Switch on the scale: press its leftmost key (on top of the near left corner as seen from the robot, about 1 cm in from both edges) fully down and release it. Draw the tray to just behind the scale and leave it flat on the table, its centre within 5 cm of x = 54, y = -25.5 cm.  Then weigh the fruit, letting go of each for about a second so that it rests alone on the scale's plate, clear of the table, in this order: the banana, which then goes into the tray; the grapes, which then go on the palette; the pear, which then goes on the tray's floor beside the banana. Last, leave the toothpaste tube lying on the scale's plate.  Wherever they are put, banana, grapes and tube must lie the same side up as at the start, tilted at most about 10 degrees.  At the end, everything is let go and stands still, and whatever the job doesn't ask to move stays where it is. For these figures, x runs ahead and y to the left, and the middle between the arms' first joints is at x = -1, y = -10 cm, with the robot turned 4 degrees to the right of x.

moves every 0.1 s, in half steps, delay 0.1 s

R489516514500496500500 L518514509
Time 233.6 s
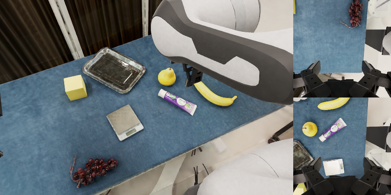C559 R523631348500600499539499408085e570543242 L408630297500600497542498409085e456544191

R475534528500490500500 L537530516
R466548539500488500461 L553542523500498500500
R465548541500486500461 L550544524502496501500
R466542539500486500464 L548540525502496501460
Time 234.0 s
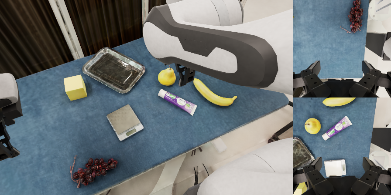C559 R518639354500600499547500412073e566540251 L417637300500600497543498410085e456544192

R466542539500486500473 L550542524501496498460
R465544541500486500483 L552542525501498498460
R467544542500486500492 L550540524500498500460
R467544540500486500500 L551540523502498501460
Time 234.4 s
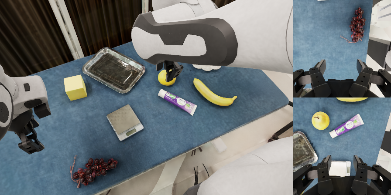C559 R511648362500600499556499417046e560537265 L427645305500600498544498410055e454542197

R467544540500486500500 L550540524502498501460
R466544539500486500500 L549542523501496498460
R466544539501488498500 L551542523500496500463
R465546541501488498500 L550540524500498500472
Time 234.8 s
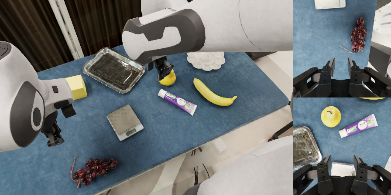C559 R504657370500600499564499423046e553537279 L437653309500600498546498411019e453539203

R467546540500486500500 L552540525502498501481
R467546540500486500500 L550542524501496498491
R467544540500486500500 L550542524
R463544540500486500500 L552540525
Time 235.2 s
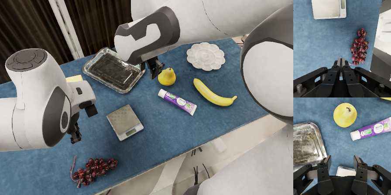C559 R497667378500600499572499430046e546539292 L448662314500600499548499412001e451537213

R465544541500486500500 L552538525502498501500
R467546542500486500500 L550540524502496501499
R467546540500486500500 L550542522
R467546540500486500500 L550542524500498500499
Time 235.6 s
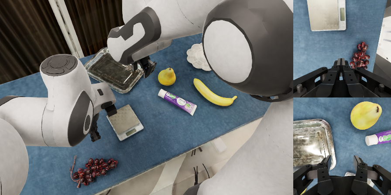C559 R490676386500600499579500438046e539545304 L458670318500600499549500413001e450537225

R468546538500486500500 L551540527
R476546526500490500500 L550540526500496500499
R486542515 L547538523
R495526506503498499500 L528524516
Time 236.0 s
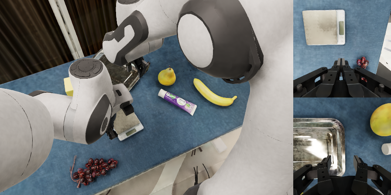C559 R485686391500600499583500444046e535550312 L469678323500600499551499414001e449538237

R498508504 L521522512
L515524510502498501499
L522532509
L520526510
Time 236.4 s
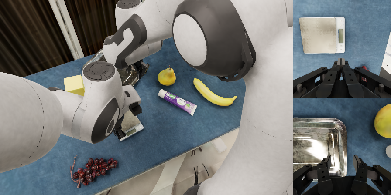C559 R485686391500600500583500444046e534551313 L473683324500600500552500414001e447539245

L509516509
L505514504
L502518501
L504518502
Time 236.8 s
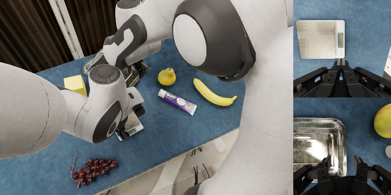C559 R485687391500600500583500444046e534551313 L474686325500600500552500414001e446541250

L504516502
L503516504
L503512504
L504506502
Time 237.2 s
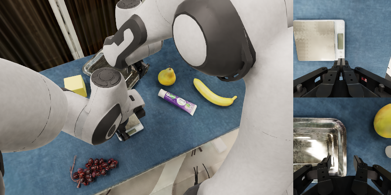C559 R485687391500600500583500444046e534551313 L474689325500600500552500414001e446542253

hold
hold
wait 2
R501516498 L495516497
R500534496 L489532495
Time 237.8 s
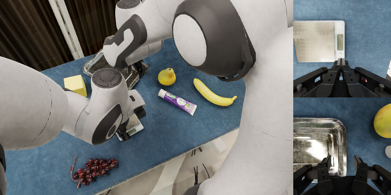C559 R485687391500600500583500444046e533551314 L475689325500600500552500414001e445542254

R498530499 L493528497
R499528502 L500520500
R498520504 L501510503
R499526502 L500514500
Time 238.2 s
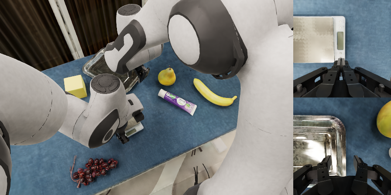C559 R486693390500600500583500444046e532553316 L473694325499600500552500414001e444544258

R497520501 L499512502
R498512504 L501508503
R498512504 L502506501
R499518502 L502508501
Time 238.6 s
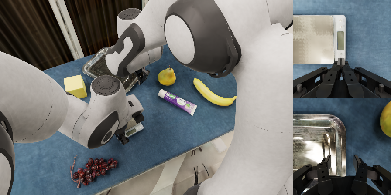C559 R485696390500600500583500444046e531555318 L473696325499600500552500414001e444545260

R498514504500500500460 L502510501
R498506504500500500460 L501510503
R498500504500500500460 L502512501
R499502502500500500466 L502514501
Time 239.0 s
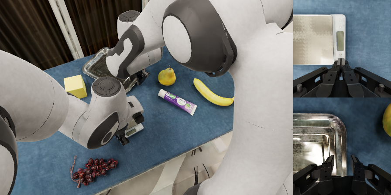C559 R485698391500600500583500444025e531556319 L473697325499600500552500414001e444545261

R499502502500500500475 L502514501
R500504500500500500482 L500514500
R501504498500500500482 L500512500
R501504498500500500482 L500512500
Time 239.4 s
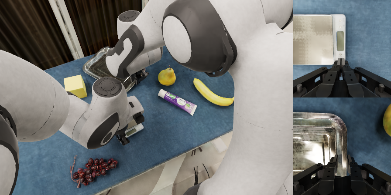C559 R485697391500600500583500444018e531556318 L473697325499600500552501414001e444545259

L500512500
L500512500
L500512500
L500512500
L500512500
L500512500
L500512500
L500512500
L500512500
R501496498 L497484496
R501488498 L495454493
R505484507500492500490 L480436477496500498540
R511484514500486500490 L468440460496502500540
R510490516499488502490 L471468464496502498540
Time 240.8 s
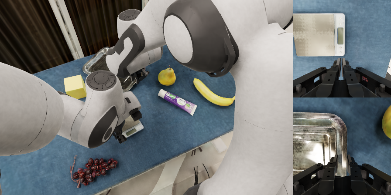C559 R486696391501600500585500447018e531555318 L471688322500600499552500414008e446541250

R514496522499480502490 L468478465496502498540
R517498533500470500490 L465478458496504500540
R525498541498466499490 L455476450496504500540
R524498538498466499490 L454478449496504500540
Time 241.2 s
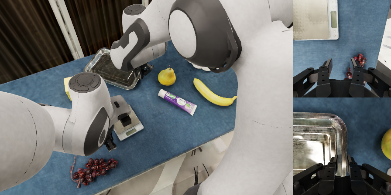C559 R490695397500600500593500463017e534556321 L463682314500600496550497413042e449538237

R518498531499466502490 L457482451494504499539
R516498528499466502490 L456480452496504500530
R515498525500466500490 L456478452496504500521
R516496523500468500490 L455478450496502500513
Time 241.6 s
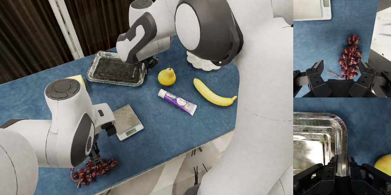C559 R495696404500600500599500487017e537558324 L454678304499600493548494412077e451537222

R511496514500468500490 L457478451496502498500
R509498509499470502490 L461480457496504498500
R504498506500480500490 L475488468
R503498504500480500490 L482492478
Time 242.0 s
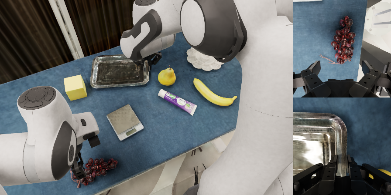C559 R497696406500600500600500510017e539559326 L445674294499600491546492412085e453538208

R503496499500476500490 L481492480497502501500
R504496497499480502490 L477490478
R503496499500488500490 L486494487
R500496491500482500490 L495500496
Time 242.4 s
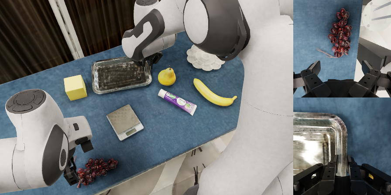C559 R498696406500600499598500522017e540559326 L442672291499599490545491411085e454540203

R499496484500474500490
R502494487502480501490
R502496492502486501490
R500498491502486501490
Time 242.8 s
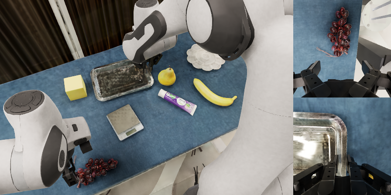C559 R498696404501600500593500536017e541558326 L441672291499599489545491411085e454540202

R499500488499488502490
R500502496502494501524
R500504500502498501524
R499502502502498501524
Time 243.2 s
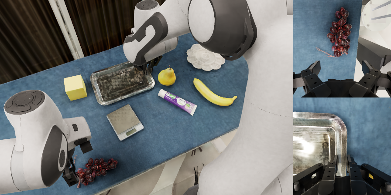C559 R499697402500600499591500541025e542558326 L441672291499599489545491411085e454540203

R498498504502500501515
R497494505502500501507
R498494504
R496494503
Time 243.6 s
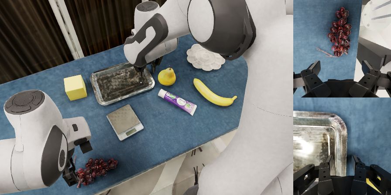C559 R499698402500600499591500541040e542558326 L441672291499599489545491411085e454540203

R497496501
hold
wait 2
R500468500
R500438500
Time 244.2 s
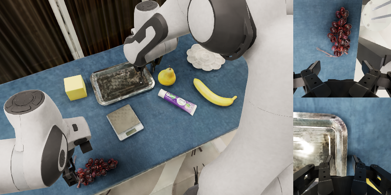C559 R498696403500600500591500541040e542556324 L441672291499599489545491411085e454540203

R504402495498494499526
R509390491497488501526
R528402483497488501523
R545416475499490502514
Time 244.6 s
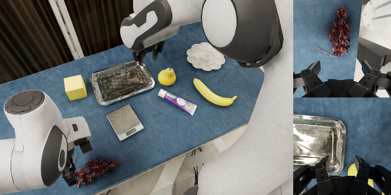C559 R500674402500600500588500547060e545548313 L441672291499599489545491411085e454540203

R556450467499492502506
R553470468499492502500
R556490467498492499500
R557496470500492500500
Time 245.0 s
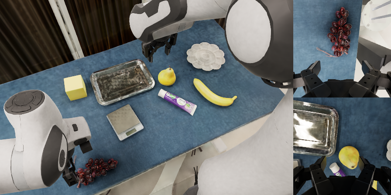C559 R511667396500600500586500552066e549542302 L441672291499599489545491411085e454540203

R558502468499494502500
R558506468501494503500
R558512468501492503500
R558516468502492501500
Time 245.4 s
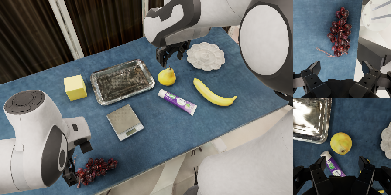C559 R525668389500600500582500557066e551539295 L441672291499599489545491411085e454540203

R557518470500492500500
R556520471500492500500
R556520471499494502500
R556522471501494503500
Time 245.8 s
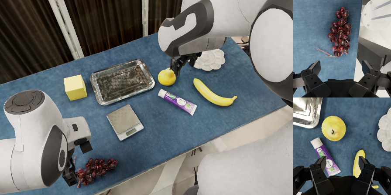C559 R537672383501600499579500561066e553538291 L441672291499599489545491411085e454540203

R555522473502492501500
R554524471500492500500
R556524471500492500500
R554520475502492501500
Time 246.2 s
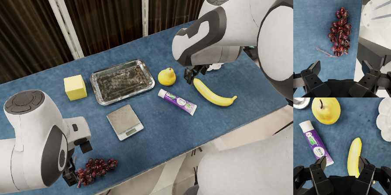C559 R549677376500600499576500566066e555538289 L441672291499599489545491411085e454540203

R535512483
R525510485
R524510487500496500500
R532512484
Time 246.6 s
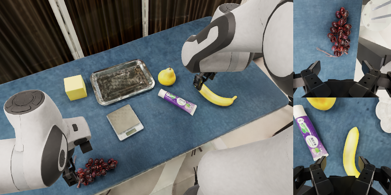C559 R555679373500600500574500567066e556538288 L441672291499599489545491411085e454540203

R528510489500496500500
R517506493
R514506494
R514506494
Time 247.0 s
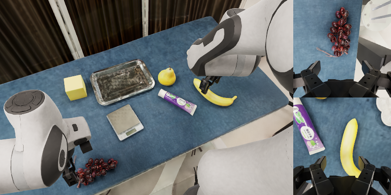C559 R560681371500600500572500569066e557538288 L441672291499599489545491411085e454540203

R513506495
R513506495500498500500
R513506495
R510504498
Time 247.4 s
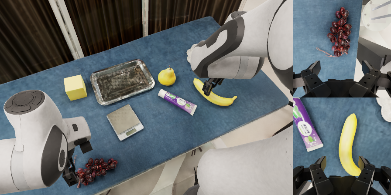C559 R562682369500600500572500569066e557538288 L441672291499599489545491411085e454540203

R504502500
hold
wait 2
R502524505500496500500
R505546509
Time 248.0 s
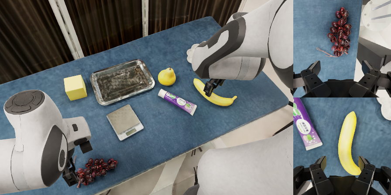C559 R563683369500600500571500570066e558538290 L441672291499599489545491411085e454540203

R504562511
R505558509500498500500
R500542504
R501534503
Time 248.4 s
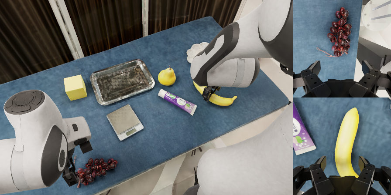C559 R564695370500600499570501572066e560542302 L441672291499599489545491411085e454540203

R501518503502500501460
R501506503500500500460
R499500502500500500460
R497498501500500500460
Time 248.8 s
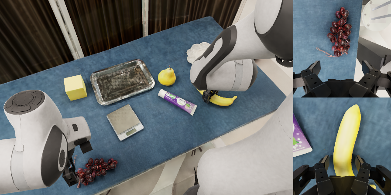C559 R564698371500600500570500572045e560543305 L441672291499599489545491411085e454540203

R497498501500500500460
R498498499500500500464
R496474498500500500466
R495448497500500500467
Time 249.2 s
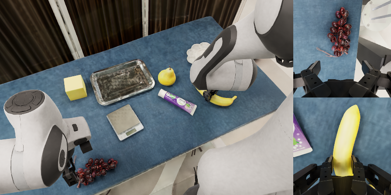C559 R564697371500600500570500572033e560542302 L441672291499599489545491411085e454540203

R488430497500500500467
R484436492
R487470494
R495494497
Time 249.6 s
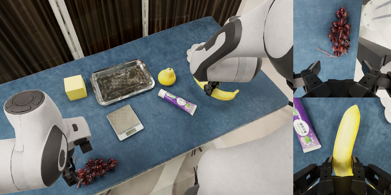C559 R561684370500600500569500572033e558539292 L441672291499599489545491411085e454540203

R500506500
hold
hold
hold
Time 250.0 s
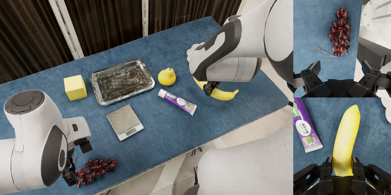C559 R561685370500600500570500572033e557538289 L441672291499599489545491411085e454540203

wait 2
R500470500500508500490
R500442500500518500490
R489418495500528500490
R476422491498534499490
R453446486498534499490
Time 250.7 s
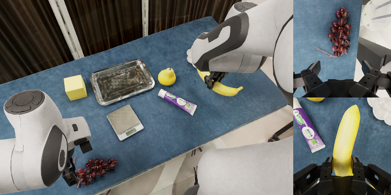C559 R561673370500600500580500560033e556537280 L441672291499599489545491411085e454540203

R443462486500532500490
R436482480500530500490
R436492480500530500490
R434502481500530500490
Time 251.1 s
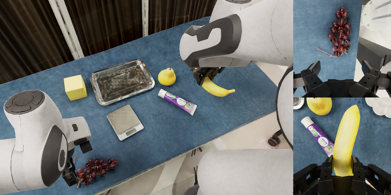C559 R549666367500600500592500539033e553536270 L441672291499599489545491411085e454540203

R435508482500530500490
R438512481500530500490
R437514483501530498490
R436516485501530498490
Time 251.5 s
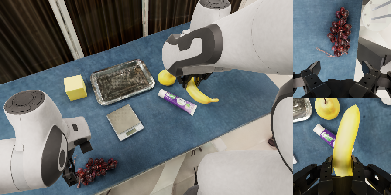C559 R536667363500600499599500517033e551536269 L441672291499599489545491411085e454540203

R434518484500530500490
R436518485502530501490
R436516485500530500490
R435516482500530500490
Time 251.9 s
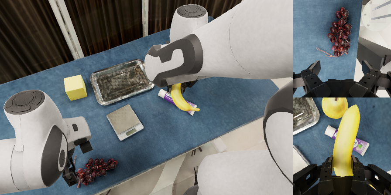C559 R523670359500600500600500495033e549537270 L441672291499599489545491411085e454540203

R436516485500530500490
R435516487503530499490
R434518484501530498490
R436518485500530500490
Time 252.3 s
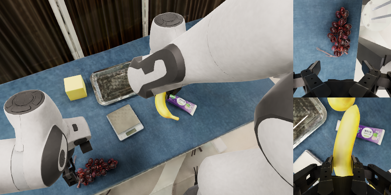C559 R508674355500600500595500470033e546537274 L441672291499599489545491411085e454540203

R438516486500530500490
R438516486500530500490
R434516484501530498490
R434518484501530498490
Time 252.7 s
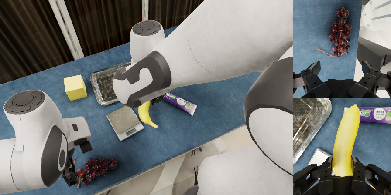C559 R495677352500600499586500449033e544537280 L441672291499599489545491411085e454540203

R436518485501530498490
R438516486500530500490
R435516487502528501490
R436522485502528501490
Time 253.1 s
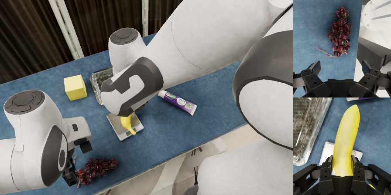C559 R483680349500600499574500433033e543539287 L441672291499599489545491411085e454540203

R444524487501526498490
R466518492500516500490
R480520499500510500490
R489528499500510500490
